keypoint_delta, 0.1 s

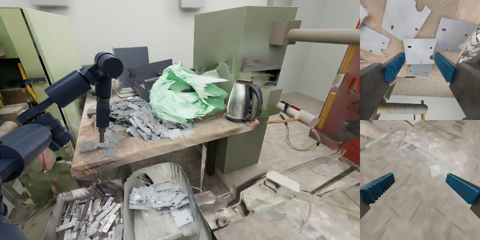R 669 916 171, 43 68 60, 82 -2 -57, 92. L -334 396 601, -23 97 -8, 37 1 -93, 52. Base. Head 34 28. Camera 443, -1 48 88, 100 1 0

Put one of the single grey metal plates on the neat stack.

R500500500504500497496500503 L497504500514500473489500525 B500500500 E500500
